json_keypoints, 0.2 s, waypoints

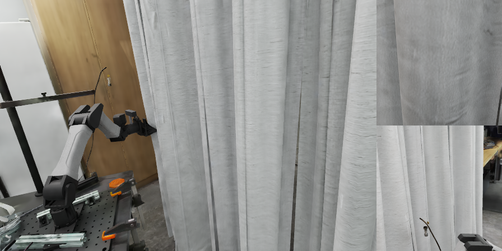R 319 558 90, 90 44 -3, 44 -90 -1, 65. Camera 333 -625 470, 16 94 -32, 97 -21 -15
{"arm": {"points": [211.9, 505.1, 94.5, 300.3, 596.7, 90.7, 338.3, 520.1, 89.9]}}

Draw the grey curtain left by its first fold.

{"arm": {"points": [197.0, 544.9, 93.8, 293.6, 619.8, 91.9, 314.5, 578.5, 92.2]}}
